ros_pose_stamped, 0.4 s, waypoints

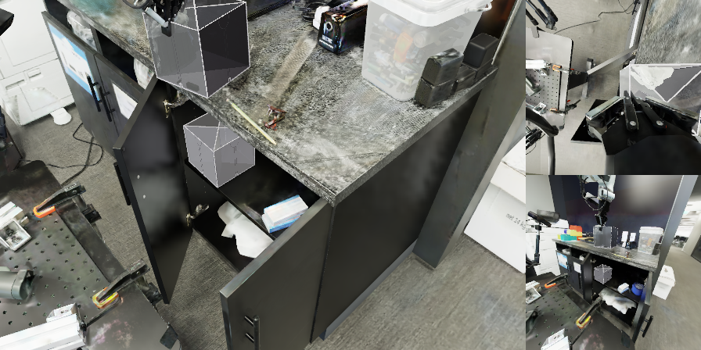R 628 161 573, -2 16 -99, 96 27 2, 4. Camera 261 -601 1028, 43 53 -73, 78 -62 0
pose: {position: {x: 0.6283, y: 0.1606, z: 0.5733}, orientation: {x: -0.600, y: -0.796, z: -0.056, w: 0.057}}
gripper: {position: 0.0042}

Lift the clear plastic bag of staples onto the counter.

pose: {position: {x: 0.6811, y: 0.1863, z: 0.5554}, orientation: {x: -0.571, y: -0.816, z: -0.062, w: 0.060}}
gripper: {position: 0.0003}
